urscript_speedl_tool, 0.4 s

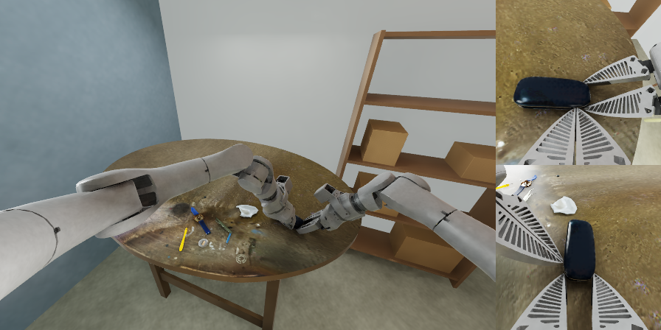R 221 591 554, -49 80 35, 59 0 81, 45. L 168 573 539, 43 86 27, 79 -21 -58, 0. Base. Camera 609, 1 50 87, 100 -1 0

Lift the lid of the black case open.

speedl(in_tool([0.000, -0.001, 0.000, 0.00, 0.00, 0.00]), a=5) # right
rq_move(172) # right
speedl(in_tool([-0.003, -0.004, -0.008, 0.02, 0.22, 0.01]), a=5) # left
rq_move(255) # left
set_base([0.000, 0.000, 0.000])
